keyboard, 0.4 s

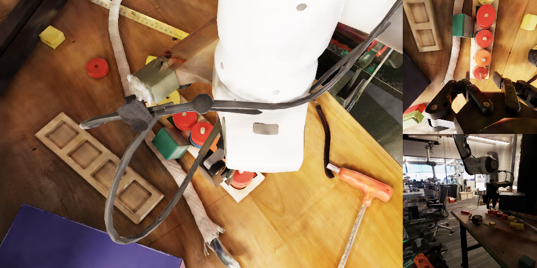R 54 480 201, -2 100 -1, 73 2 68, 51. Camera 537, 1 89 45, 100 -1 0

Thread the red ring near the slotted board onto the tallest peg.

> a35 r8 w29 q5
